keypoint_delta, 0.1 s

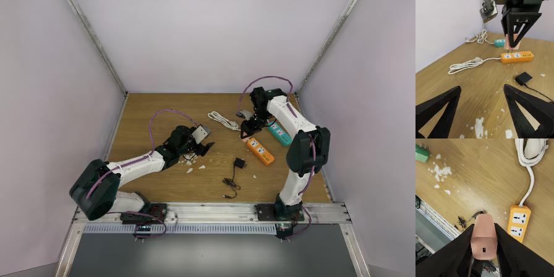R 177 703 438, -32 94 -11, 76 33 56, 28. L -5 693 417, 68 45 58, 61 9 -79, 70. Camera 849, 0 86 51, 100 0 0

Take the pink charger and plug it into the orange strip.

R525491483541519521518500504 L480495506473548489452562483
